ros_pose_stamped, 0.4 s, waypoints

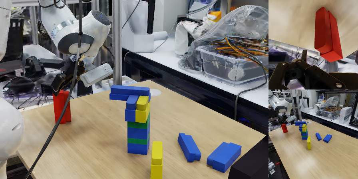R 325 525 137, -26 50 -83, -87 -49 -2, 87. Camera 17 -595 597, 44 82 -38, 88 -47 0
pose: {position: {x: 0.3247, y: 0.5248, z: 0.1368}, orientation: {x: -0.828, y: 0.478, z: 0.248, w: 0.158}}
gripper: {position: 0.0872}

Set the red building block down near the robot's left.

pose: {position: {x: 0.3202, y: 0.5354, z: 0.1003}, orientation: {x: -0.919, y: 0.240, z: 0.301, w: 0.081}}
gripper: {position: 0.0880}
